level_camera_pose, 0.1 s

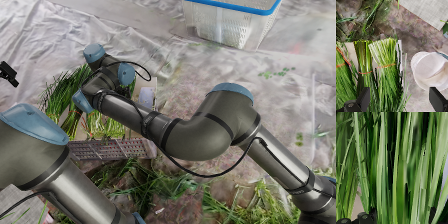R -316 734 626, 0 100 9, 100 0 1, 69. L -665 490 538, -1 100 -1, -100 -1 5, 87. Camera 1046, -9 80 60, 99 11 0
R421683407500600509600500501069 L334623385499600499400499505087

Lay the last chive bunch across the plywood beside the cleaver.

R421684407500600509600500501029 L334623385499600500400499504088
